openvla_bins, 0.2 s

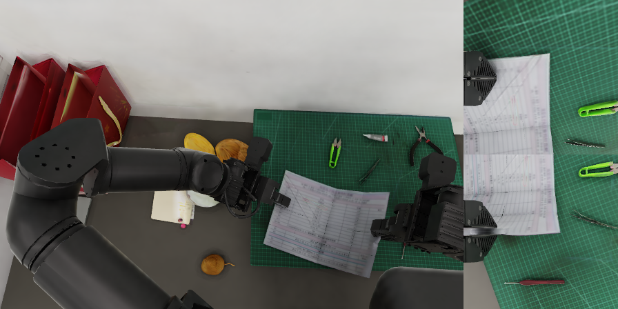R 341 177 713, -1 32 95, 93 36 -11, 9. L 141 130 844, 53 34 77, 76 21 -61, 0. Camera 856, 1 -32 -95

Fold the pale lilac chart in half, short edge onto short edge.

111 119 120 127 129 128 0 128 129 128 128 128 128 0
